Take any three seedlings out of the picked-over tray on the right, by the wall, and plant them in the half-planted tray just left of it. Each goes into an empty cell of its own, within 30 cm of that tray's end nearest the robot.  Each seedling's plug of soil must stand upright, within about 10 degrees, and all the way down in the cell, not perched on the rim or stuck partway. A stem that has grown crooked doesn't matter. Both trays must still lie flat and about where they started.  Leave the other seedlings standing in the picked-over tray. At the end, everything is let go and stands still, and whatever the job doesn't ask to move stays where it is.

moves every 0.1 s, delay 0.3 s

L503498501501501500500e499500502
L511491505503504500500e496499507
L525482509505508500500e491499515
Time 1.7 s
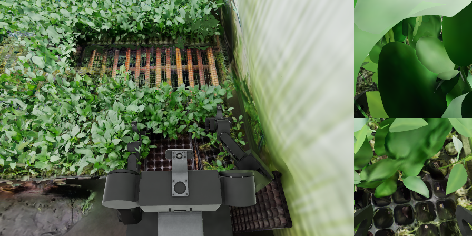C558 R555772408499581559600498503099e605758328 L442771403500537593600497501099e433783287

L539470514509513499500e485497525
L548460515512516499500e480495532
L556456510512519500500e477492537
L565454503513522501500e475488541
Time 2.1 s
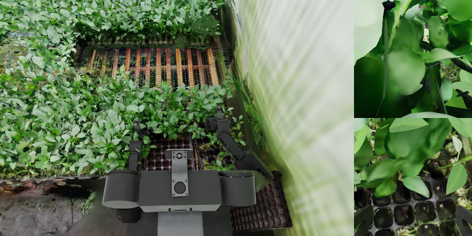C558 R555772408499581559600498503099e605758328 L451766406510531595600496491099e430782291

L569455496513524501500e473484544
L570462486512526502500e471480546
L567469477510527503500e470476546
L564480468507528505500e471471545
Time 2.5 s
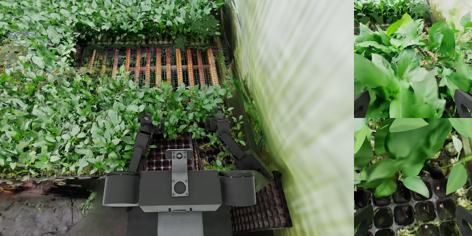C558 R555772408499581559600498503099e605758328 L476750409537516592593499463099e421778306

L557489462506527506500e472468544
L548500457503525506500e472464542
L537512455501524508500e472461538
L526520454498522509500e474460533
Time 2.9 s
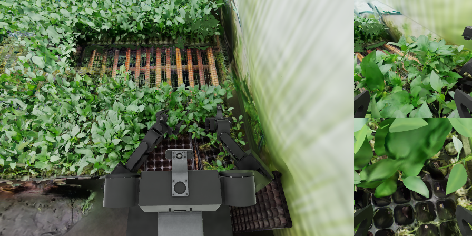C558 R555772408499581559600498503099e605758328 L502741398568509573572509431099e410767323

L513526457496519510500e476460528
L504529458495517510500e478460524
L495531462493514511500e479461520
L488531466492511511500e481463516
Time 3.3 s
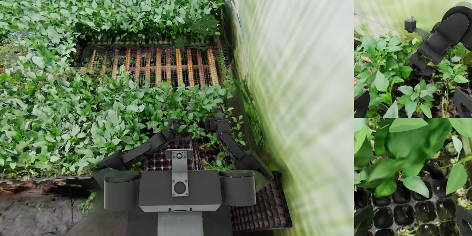C558 R555772408499581559600498503099e605758328 L514749381585519548547512413099e399752337

L484528471492508509500e484467512
L481526475492506508500e485470508
L481522480493504508500e488475505
L483517484495503507500e490479504
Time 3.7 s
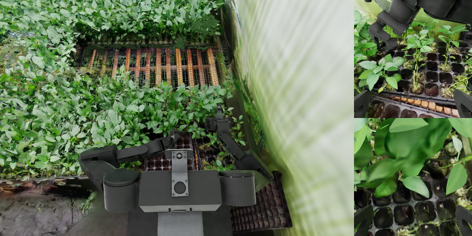C558 R555772408499581559600498503099e605758328 L511761368588535531531506405099e392739343

L487511488496502504500e493485502
L491506491497501502500e495490501
L496502496e497495500
L499499497
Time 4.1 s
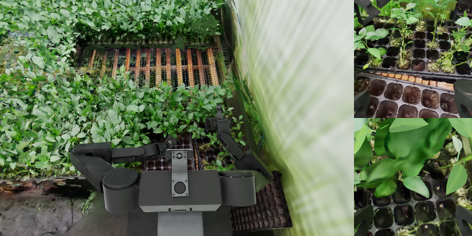C558 R555772408499581559600498503099e605758328 L504769362586545524527501404099e388730345

L500498498
L500498498
L500498498
L500498498
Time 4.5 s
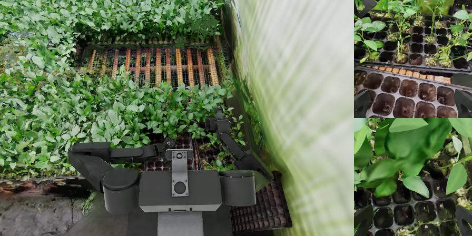C558 R555772408499581559600498503099e605758328 L503770361586546524527500404099e387729346

hold
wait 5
R500488501503500500500 L506500500500501501460
R500477502505500500500 L513501500500502501460
R499465503508500501500 L521500499500503501460
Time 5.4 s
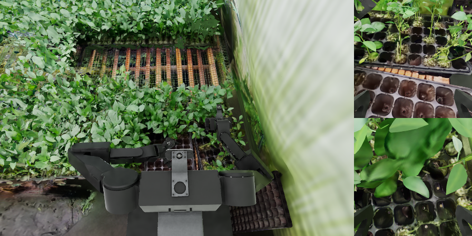C558 R555772408499581559600498503099e605758328 L503769361586546524527500404092e388729346

R500455507511500501500e512481516 L527501498500504501469
R502451507512500500500e514476518 L526502500500503501484
R503454507511499498500 L526504502500502502500
R500458509510499500500 L528504502500503502500
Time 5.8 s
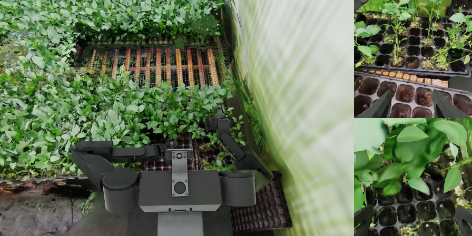C558 R554763409499576565600501501099e606756330 L509768359586547521523500403037e392731349

R500459510511499500500e508480516 L530503501500504502500
R501468508509500500500e510479514 L520503503
R504471510508499499500 L521504503500502502500
R503471515508499500500 L524506502500502503500
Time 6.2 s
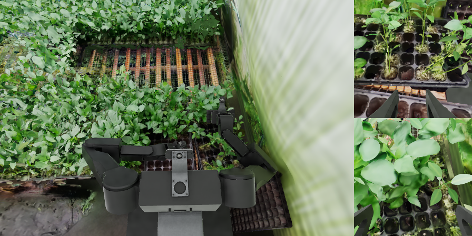C558 R555748412498567574600501501099e609749336 L519769359585549517519501402032e401734355

R506465520510500500500 L532503501500503502500
R507472516508501500500e507481511 L522502501
R509479519506502500500e507481510 L520503503500502502500
R511477523508501498500 L524505503500502503500
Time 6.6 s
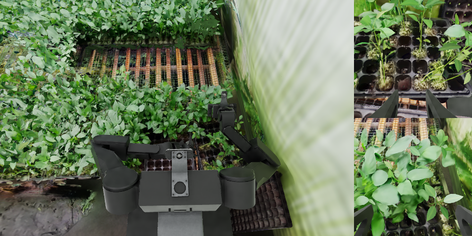C558 R555736417497557582600500503099e611744340 L527770359585552514515501401032e409735360

R512473528509501499500 L532503502501503502500
R510482520506501500500 L524502500
R511479521506502501500 L520505503500502502500
R509477524508501500500e500490509 L522508503500502502500
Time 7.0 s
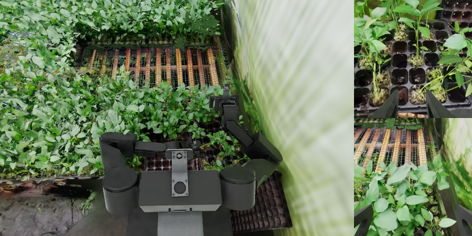C558 R557727425497548588600500504099e612739343 L535770359584554511512501401032e418736364

R512469529510502500500 L530508504501502502500
R509480520506502500500 L523506501
R509483519505502501500 L518507503
R505481520506500501500 L515509504
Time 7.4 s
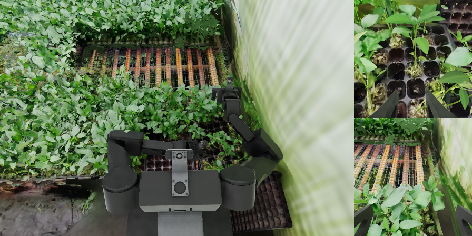C558 R560718433497537593600499503099e612736346 L543772359583555508509501400032e426737367

R505478521507500502500 L517510503500500501500
R505481518506501502500 L516508500
R504488514503501501500 L513507501
R502489512503500501500 L510507501
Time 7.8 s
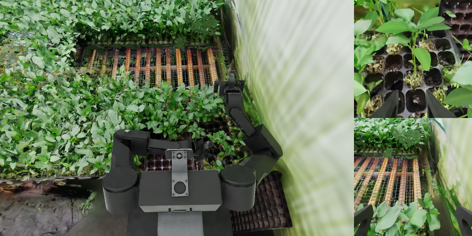C558 R563711440498529596600499502099e611734348 L548774360582556508509501400032e432738368

R502489510503500501500 L510506500500501501500
R501491509 L509506500
R500491508502500501500 L508506500
R500491508503500502500 L508506500
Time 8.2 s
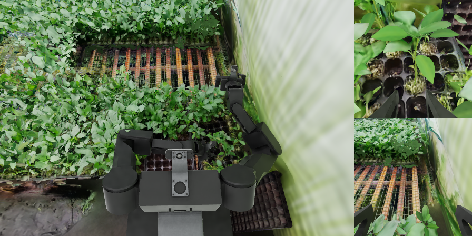C558 R564708444499525597600499502099e610733350 L551775361582557508508502400032e436738369

R501492508 L508505500
R501492508502500501500 L508504500
R500493505 L506504500
R500496503 L505503499
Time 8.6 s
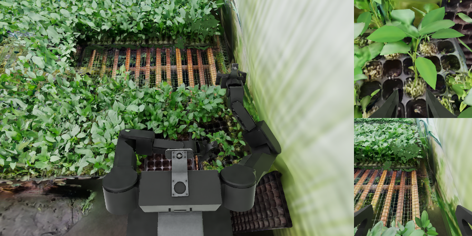C558 R565706447499522598600499502099e610732351 L553776361582557508508502400032e437738369

R499497502 L505503499
R499497502 L505502499
R499497502 L505503499
R499497502 L503502498
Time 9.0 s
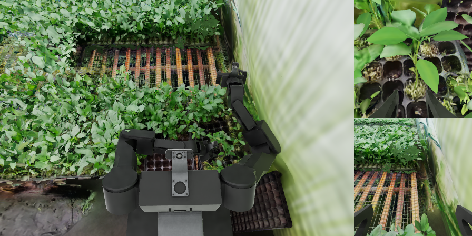C558 R565705447499521598600499502099e610732351 L553776361582557508508502400032e438738369

R499497502 L501502499
R499498501
hold
hold
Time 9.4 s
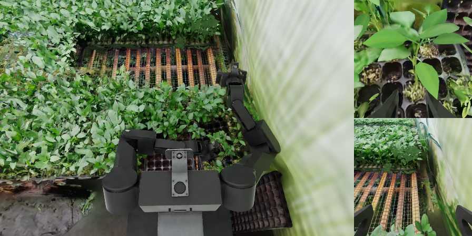C558 R565704448499521598600499502099e609732352 L554777361582557507508502400032e439739369

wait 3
L507505499
L513510499
L518514498
L518515500
L517515502
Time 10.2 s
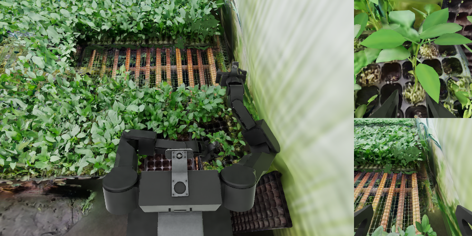C558 R565704448498521598600500502099e609732352 L557778360582557507508501400032e442740369

L516514501
L508509501
L502504502
L499501503501499500468
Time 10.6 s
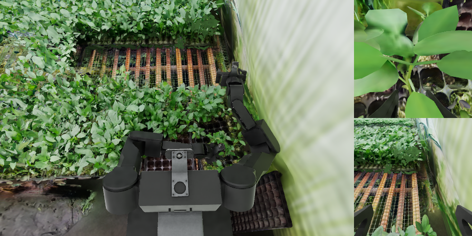C558 R565704448498521598600500502099e609732352 L564783360582557507508501400032e448742368

L499501503501499500468
L499501501500500500483
L499500501
L498501503
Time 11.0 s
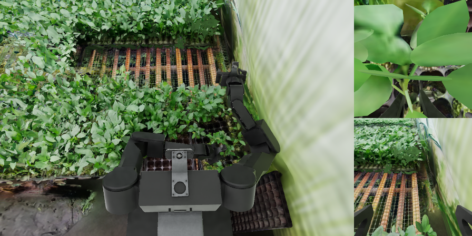C558 R565704448498521598600500502099e609732352 L565784360582557507508501400003e450743368

L499500502
L499495506
L499490510
L499484512
L500479514
L500472511
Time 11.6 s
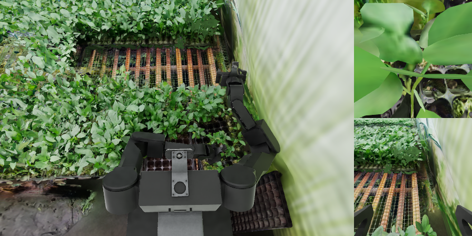C558 R565704448498521598600500502099e609732352 L565784360582557506507501400003e450742368

L500467508
L500459507502499497498
L500457506502499497498
L489464503
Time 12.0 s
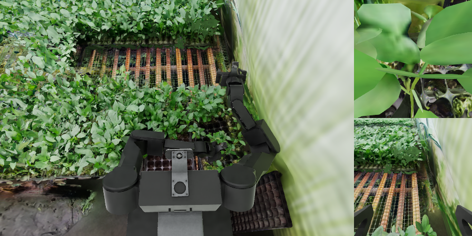C558 R565704448498521598600500502099e609732352 L564778362581559506507500400003e449739370

L480473497
L467486493
L463489492
L462490491
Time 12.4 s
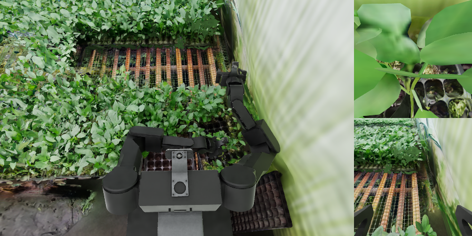C558 R565704448498521598600500502099e609732352 L561768362581558508508502400003e445736371

L463492489
L463493488500502499498
L462494489
L474495491
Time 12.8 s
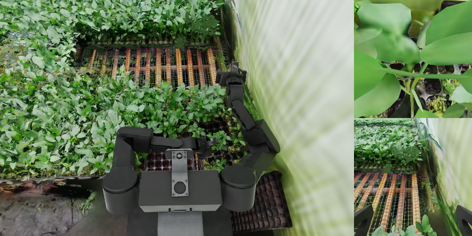C558 R565704448498521598600500502099e609732352 L547767360581558508509501400003e432735370

L477499483500506503498
L476503474500510506498
L475503476500509506498
L476506482500505503498
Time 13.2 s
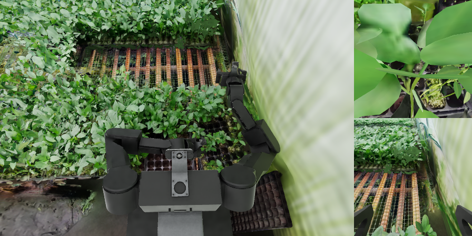C558 R565704448498521598600500502099e609732352 L536767357581559506507501400003e420733367

L481508482500503501498
L484509482
L487508483
L489506484
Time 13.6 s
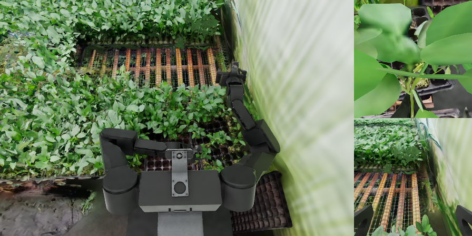C558 R565704448498521598600500502099e609732352 L527771350576564500499502400003e415732366

L488506486
L491503489
L495504493
L498504495
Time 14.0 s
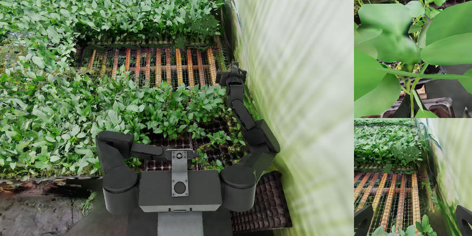C558 R565704448498521598600500502099e609732352 L523776345576565499498501400003e412733363

L498506497
L498506497
L497507498
L497508497
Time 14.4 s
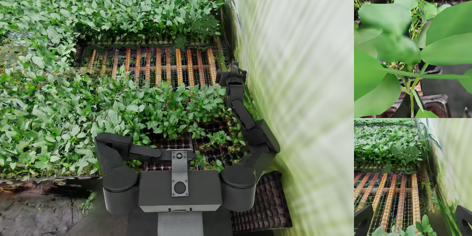C558 R565704448498521598600500502099e609732352 L523777344577564499497501400003e411735362

L497507497
L497505499
L498503499
L498502501
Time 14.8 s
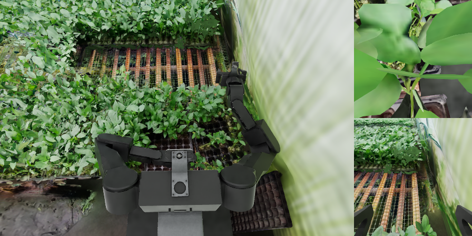C558 R565704448498521598600500502099e609732352 L523779342577564498497501400003e411736361

L498501500
L498501500
L498501500
L498501500
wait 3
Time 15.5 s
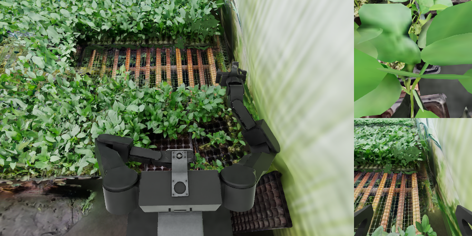C558 R565704448498521598600500502099e609732352 L523779342577564498497501400003e411736361

hold
L500505501
L500511501
L499517503
L499518504
L499515506
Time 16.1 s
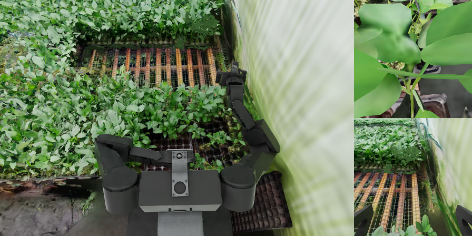C558 R565704448498521598600500502099e609732352 L523781342577563499497501400003e411736361

L499512506
L500506505
L500503503
L500501501500500500530
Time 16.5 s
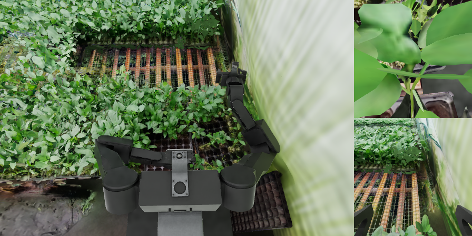C558 R565704448498521598600500502099e609732352 L522786344577564498497501400003e411738360

L500501501500500500530
L500501502500500500522
L500502502500500501505
hold
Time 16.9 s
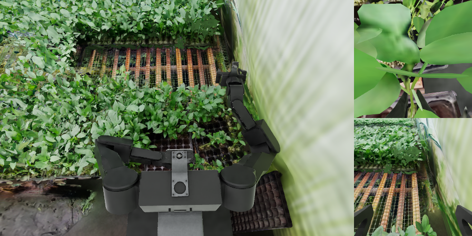C558 R565704448498521598600500502099e609732352 L522786344577564498497501400028e411738360

hold
hold
L493493500
L485486500
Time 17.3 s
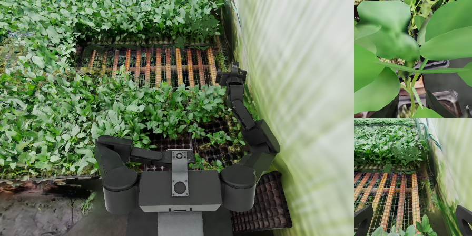C558 R565704448498521598600500502099e609732352 L522787345577564499497501400031e410737360

L478476508500498497500
L477466517500496494500
L494473529501493492500
L510483535502492491500
L520491533501493491500
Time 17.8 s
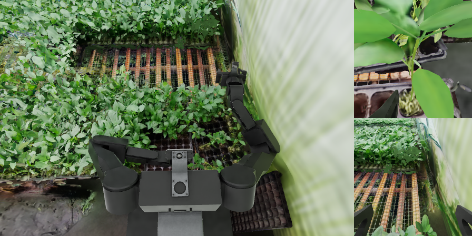C558 R565704448498521598600500502099e609732352 L514782347578563500500499400031e405734358

L520495537500492492500
L520496538500491492500
L520497536500491492500
L522501528499493493500
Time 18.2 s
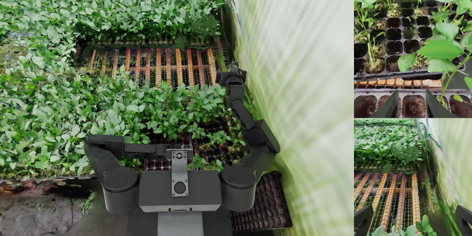C558 R565704448498521598600500502099e609732352 L519777362585552510511501401031e404732358

L522503522499495495500
L521503517499496496500
L517501515500497497500
L514500512500497497500
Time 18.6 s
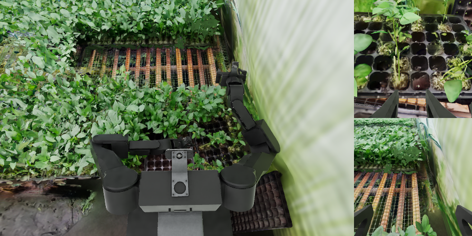C558 R565704448498521598600500502099e609732352 L525778371587546517519500402031e408735360

L512499508499498498500
L512499504
L512498503
L511498504
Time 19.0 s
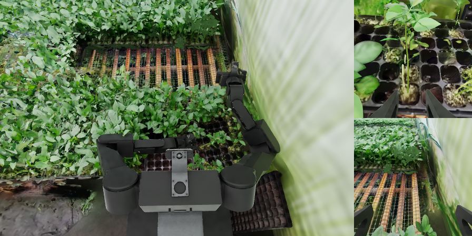C558 R565704448498521598600500502099e609732352 L530780376588544520522499403031e413737361

L511499503500499498500
L511499503
L510498501
L507497501
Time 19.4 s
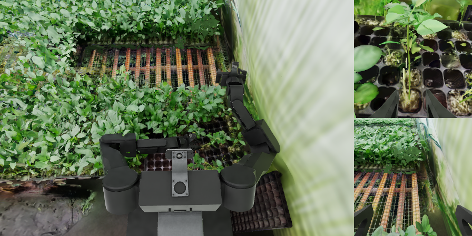C558 R565704448498521598600500502099e609732352 L532781377587544520523499403031e416738362

L504496502
L504496501
L504496501
L504496501
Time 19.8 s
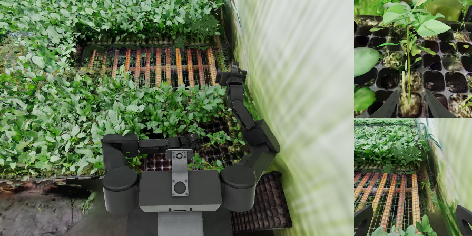C558 R565704448498521598600500502099e609732352 L533782377588544520523499403031e417739362

L503496500
L502498500
hold
hold
hold
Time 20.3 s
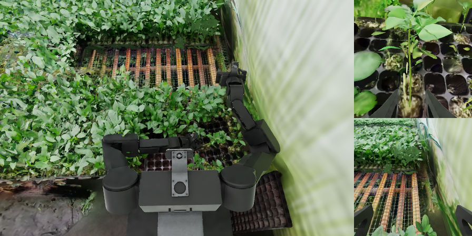C558 R565704448498521598600500502099e609732352 L534781377588543521523499403031e418739362

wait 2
L507503502
L514506504
L520510505
L520512506
L518513507
L516513506500499501500
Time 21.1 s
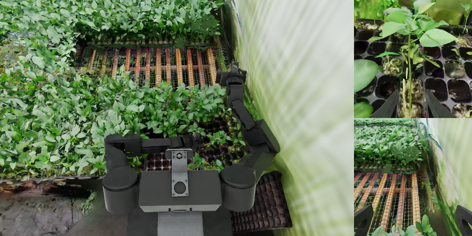C558 R565704448498521598600500502099e609732352 L539782379588542521523499403031e422740363

L508509504
L502507500
L498505500500500501469
L498504500499500501469
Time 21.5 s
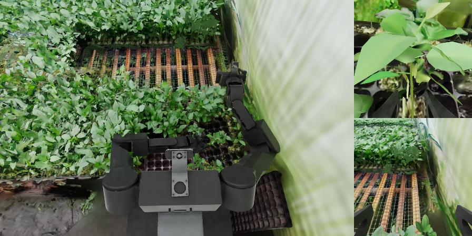C558 R565704448498521598600500502099e609732352 L546785381588542521524498403031e429742364

L498503500499500501483
L498503500
L498502500
L498502500
